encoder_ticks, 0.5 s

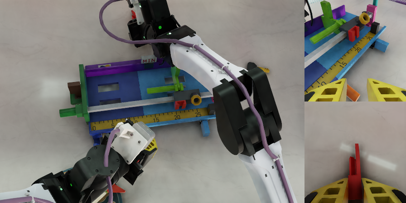R joints 27 150 120 -12 2 2, 602 -11 15, 68 30 -67, 41 -91 0, 12. L joints -56 92 29 40 -11 -4, 257 -22 93, 65 -64 -40, -70 -71 0, 22. Camera 3 2 859, 40 -5 -91, -3 -100 4
2356,3754,3414,1907,2069,2071,12,1410,3097,2379,2501,1926,1998,22

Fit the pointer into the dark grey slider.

2314,3700,3400,1863,2037,2042,0,1410,3097,2379,2501,1926,1998,21
